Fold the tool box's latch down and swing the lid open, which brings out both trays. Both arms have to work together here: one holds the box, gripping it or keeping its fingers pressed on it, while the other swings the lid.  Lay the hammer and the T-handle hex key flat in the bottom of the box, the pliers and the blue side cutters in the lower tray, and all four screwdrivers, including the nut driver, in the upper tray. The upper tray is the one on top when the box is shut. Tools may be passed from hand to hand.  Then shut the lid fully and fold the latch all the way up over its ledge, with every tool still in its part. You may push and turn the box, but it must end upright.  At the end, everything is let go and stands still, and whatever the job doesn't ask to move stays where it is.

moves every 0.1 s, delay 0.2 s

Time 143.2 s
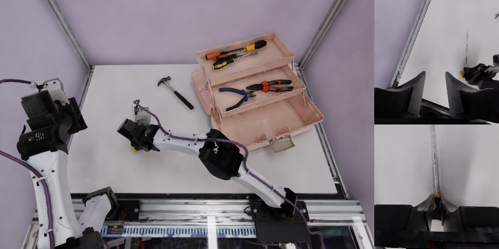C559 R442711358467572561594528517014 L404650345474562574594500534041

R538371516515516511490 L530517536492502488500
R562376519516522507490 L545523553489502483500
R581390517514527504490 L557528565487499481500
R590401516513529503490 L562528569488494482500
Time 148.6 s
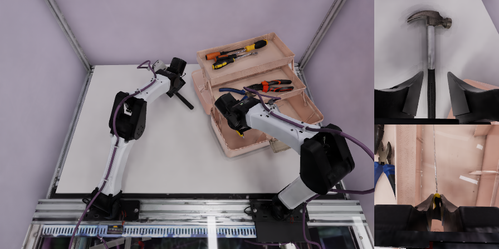C559 R556689363553570549537533413014 L480707426483575564571465561049

R496543503 L500512501
R497537502 L499510500
R498535500 L499509500
R499532499 L499509500
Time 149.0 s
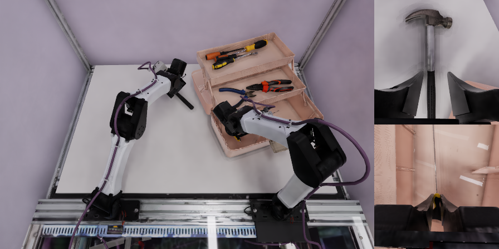C559 R555701364552570549536534413014 L481709426483575564571464561049

R500529498 L499509499498502500500
R500526497 L499509499
R501525496 L499507499
R501522495497499498490 L498504500
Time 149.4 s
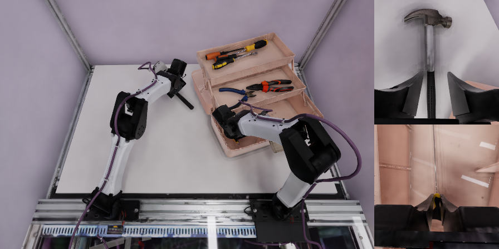C559 R555705365552570550536535413014 L481709426484575564572464560049

R502520495497499498490
R503517494497499498521
R503516494497500498521
R504515493496500498519
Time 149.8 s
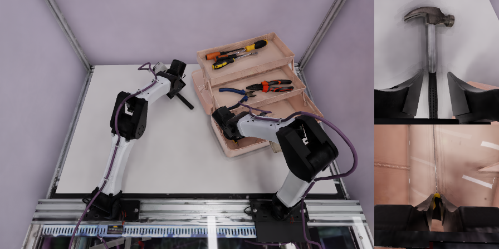C559 R554707366551569551536536414014 L480711426485576563572465560049

R503515493496499498500
R504514493496500498500
R502510495497499498500
R500504498
